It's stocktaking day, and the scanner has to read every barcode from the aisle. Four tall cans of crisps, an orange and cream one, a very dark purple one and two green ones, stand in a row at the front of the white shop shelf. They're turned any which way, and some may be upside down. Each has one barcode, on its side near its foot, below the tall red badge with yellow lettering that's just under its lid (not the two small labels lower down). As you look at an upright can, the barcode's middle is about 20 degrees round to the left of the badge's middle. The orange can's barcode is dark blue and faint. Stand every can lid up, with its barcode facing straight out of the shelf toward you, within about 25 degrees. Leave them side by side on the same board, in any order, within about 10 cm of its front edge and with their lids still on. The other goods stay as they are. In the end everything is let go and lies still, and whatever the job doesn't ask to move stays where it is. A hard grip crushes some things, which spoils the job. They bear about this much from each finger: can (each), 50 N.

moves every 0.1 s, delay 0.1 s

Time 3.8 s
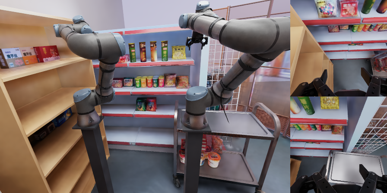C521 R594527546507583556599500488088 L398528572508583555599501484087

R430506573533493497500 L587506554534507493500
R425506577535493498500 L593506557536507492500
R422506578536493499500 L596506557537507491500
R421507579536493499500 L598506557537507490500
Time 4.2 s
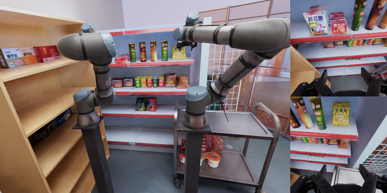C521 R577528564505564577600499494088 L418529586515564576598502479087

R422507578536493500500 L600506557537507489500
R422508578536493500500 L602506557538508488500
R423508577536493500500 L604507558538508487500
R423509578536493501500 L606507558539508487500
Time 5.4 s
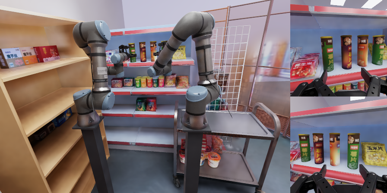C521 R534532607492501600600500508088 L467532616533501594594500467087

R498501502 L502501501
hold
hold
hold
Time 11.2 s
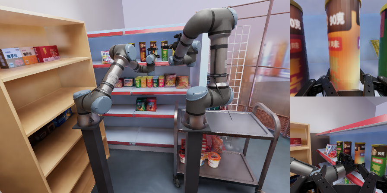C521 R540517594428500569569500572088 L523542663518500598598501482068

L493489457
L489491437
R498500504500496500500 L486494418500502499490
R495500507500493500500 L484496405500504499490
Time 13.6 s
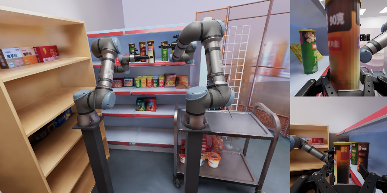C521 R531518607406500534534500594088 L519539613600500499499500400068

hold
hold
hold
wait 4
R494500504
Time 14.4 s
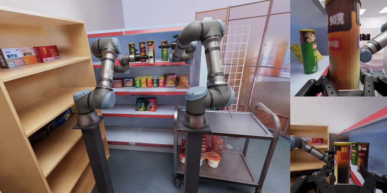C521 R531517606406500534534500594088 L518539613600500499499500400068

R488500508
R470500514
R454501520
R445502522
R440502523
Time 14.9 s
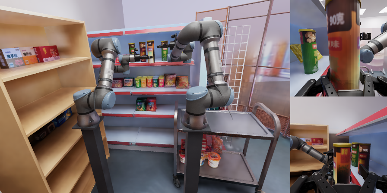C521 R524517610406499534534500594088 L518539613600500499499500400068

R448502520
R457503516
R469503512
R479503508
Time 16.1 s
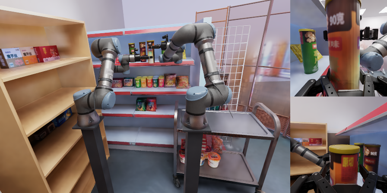C521 R509517615406500534534500594088 L518539613600500499499500400068

hold
hold
hold
R501500500500500500460
R501500501500500500460
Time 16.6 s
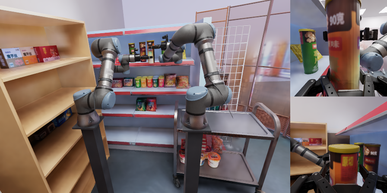C521 R509517615406500534534500594088 L518539613600500499499500400068

R501500501500500500460
hold
R500500500500500500463
R500500500500500500475
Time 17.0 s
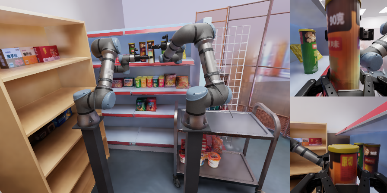C521 R509517616406500534534500594068 L518539613600500499499500400068

R500500500500500500475
R500500500500500500475 L500499500500500500519
L500499500500500500519
L497499500500500500519
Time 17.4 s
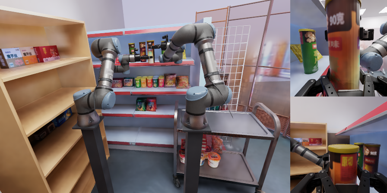C521 R509517616406500534534500594068 L518539613600500499499500400068

L493500500500500500519
R500500500500503500490 L476500500500500500519
R500500500500507500490 L460501501
R501500501500517500490 L447501506500494500500
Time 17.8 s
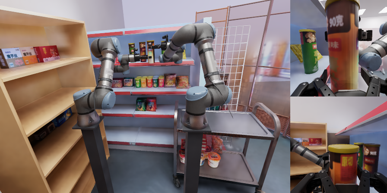C521 R509518616406500535535500594068 L516539613600500499499500400087

R502497500500526500490 L438502511500489500500
R504497501500538500490 L437502521500477500500
R506497501500546500490 L438503530500468500500
R508498500500552500490 L439504540500458500500
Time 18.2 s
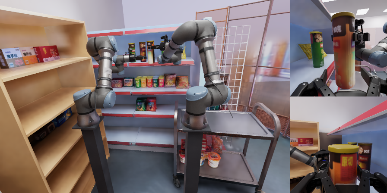C521 R509518617417500556556500583068 L501539616599500511511500401087

R510498499500555500490 L439504546500451500500
R512498498501557500490 L438505549500446500500
R513498498501557500490 L437505551500443499500
R515498508501558500490 L435505551500442499500
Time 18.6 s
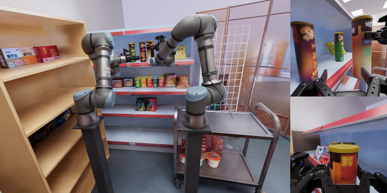C521 R510518618450501586586500550068 L487540628587500550550500413087

R516498517501559500490 L435505550500442500500
R519498539500555500490 L435505548500443500500
R520499558500550500490 L436505547500444500500
R521500576500538500490 L444505540500451500500
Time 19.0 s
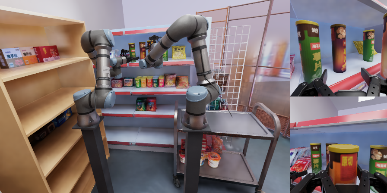C521 R514517624488500599599500512068 L474541639558500581581500442087

R521500589500528500490 L451504533500457500500
R520500594500517500490 L465504524500469500500
R521500597500510500490 L476504516500479500500
R518502583500505500490 L486503509500488500500
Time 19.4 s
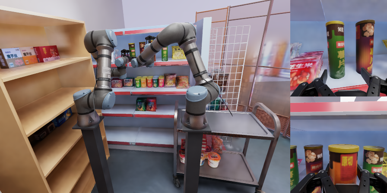C521 R518517644515500599599500485068 L462541647525500597597500475087

R514503570 L493503505500493500500
R510506548 L497503502500497500500
R506509530 L499503501
R503509517 L499503501
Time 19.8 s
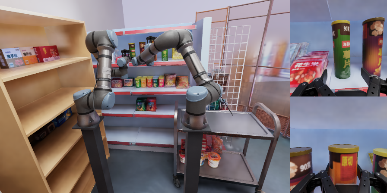C521 R522518662518500598598500482068 L460542649518500598598500482087

R502508508 L500502501
R501506504
R500503501
hold
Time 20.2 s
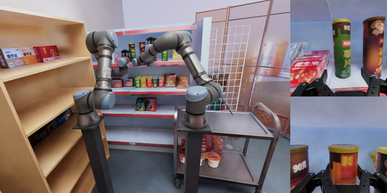C521 R523520664518500598598500482068 L460542649517500598598500483087

hold
hold
hold
R500500500500500500520 L502499506
R500500500500500500520 L504498512
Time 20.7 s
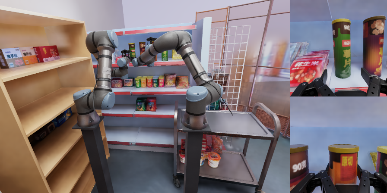C521 R523520664518500598598500482068 L460542649518500598598500482087

R499500496500500500520 L507498530
R498500493500500500520 L510499545
R496500476500500500519 L511500555
R494499460 L511500559
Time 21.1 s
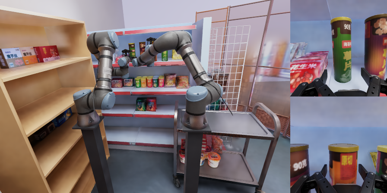C521 R522521664518500598598500482086 L461542655518499598598500482087

R498497437 L509501551
R502497420 L507501542
R517497410 L505501530
R531498406 L503501521
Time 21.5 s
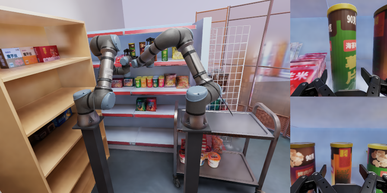C521 R522521648518500598598500482088 L464542669518499598598500482087

R540498413 L502501513
R545498421 L501500507
R538498440 L500500504
R530499456 L499500502
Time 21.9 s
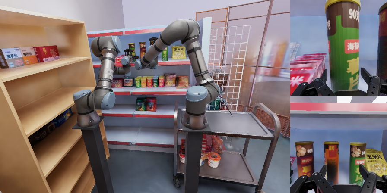C521 R529521630518500598598500482088 L464542672518499598598500482087

R520499472
R512499484
R507498491
R504498495
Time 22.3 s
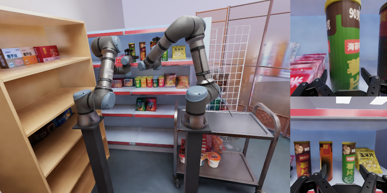C521 R535521622518500598598500482088 L465542672518500598598500482087

R502498497
R501498498
hold
hold
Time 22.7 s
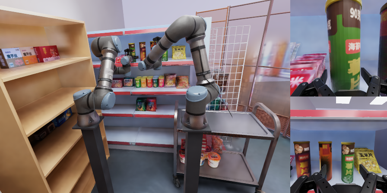C521 R536520621518500598598500482088 L464542672518500598598500482087

hold
hold
hold
hold
R498500500500496500500 L501499500500500500460
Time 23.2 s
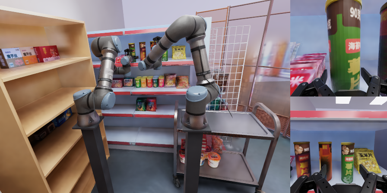C521 R536520621518500598598500482088 L464542672518500598598500482087

R496500498500493500500 L501499500500500500460
R489499494500482500500 L501500500500500500460
R485498489500473500500
R478497484500462500500 L500497499500500500464
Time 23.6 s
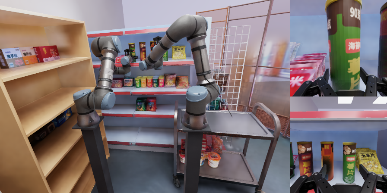C521 R534520620511500599599500489088 L464542672518500598598500482073

R473496479500454500500 L500493499500500500475
R469496475500448500500 L499491489500500500475
R467495472500445500500 L496488479500500500475
R467495470500444500500 L492491457
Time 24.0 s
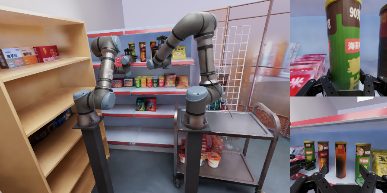C521 R528519617476500597597500524088 L464541671518500598598500482068

R468495468500443500500 L489494438
R471496470500447500500 L489496419500502500490
R474498473500451500500 L490498405500504500490
R481499478500462500500 L504499398500512500490
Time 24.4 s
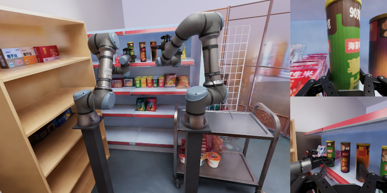C521 R519517609431500572572500569088 L462539655518500598598500482068

R487499484500472500500 L518500396500520500490
R493500490500482500500 L541501408500532500490
R496501495499490500500 L560501420500542500490
R498502498499495500500 L576501438500549500490
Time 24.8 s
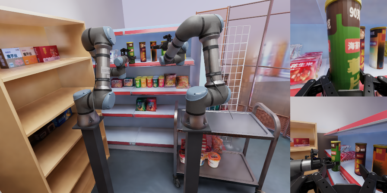C521 R516517606417500556556500583088 L466539635533500594594500467068

R499502499 L586501453500554500490
L588501464500554500490
L587502472500553500490
L572502479500545500490
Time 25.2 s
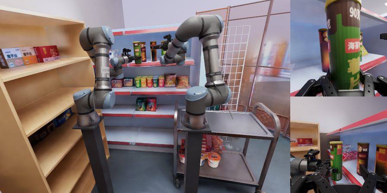C521 R515517605415500553553500585088 L489539621573500568568500427068

L559502483500537500490
L539502489500525500490
L524502493500516500490
L513502496500509500490
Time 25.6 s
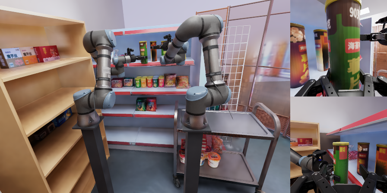C521 R515517605415500553553501585088 L502539618589500546546500411068

L507502498500504500490
L503501499
L502501500
hold
